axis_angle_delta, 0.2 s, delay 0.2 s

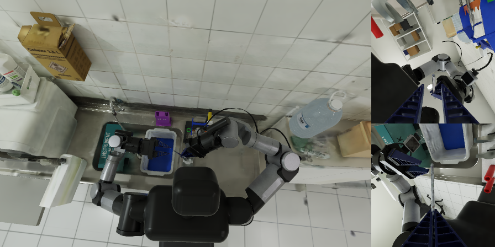R 239 25 423, -15 67 -72, -35 -72 -60, 6. L 281 101 346, -12 -99 -1, 91 -12 40, 29. Camera 53 12 1326, 37 0 -93, 2 -100 1

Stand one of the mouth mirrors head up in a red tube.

right position: -0.7 0.0 -0.4; rotation: -0.49 0.87 0.03 2.1; gripper: 0.0
left position: 0.1 0.5 -0.1; rotation: 0.67 0.41 0.62 0.3; gripper: 3.0
